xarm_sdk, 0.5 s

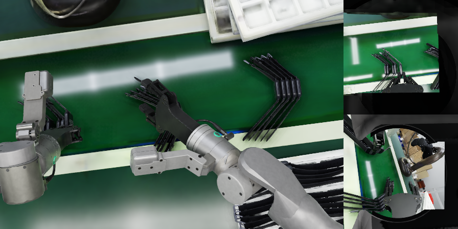R 515 45 122, 73 61 -31, 55 -25 80, 56. L 481 221 82, 43 -1 -90, -4 -100 -1, 9. Camera 301 -28 847, 23 4 -97, -12 -99 -7
right.set_servo_cartesian([515.3, 45.2, 121.6, 111.1, -31.2, 118.5])
right.set_gripper_position(653)
left.set_servo_cartesian([481.4, 221.0, 81.7, -179.4, -25.3, -2.8])
left.set_gripper_position(110)

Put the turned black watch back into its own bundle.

right.set_servo_cartesian([517.4, 44.5, 119.7, 111.8, -31.9, 117.7])
right.set_gripper_position(655)
left.set_servo_cartesian([481.2, 220.6, 64.7, -179.5, -25.3, -2.8])
left.set_gripper_position(0)
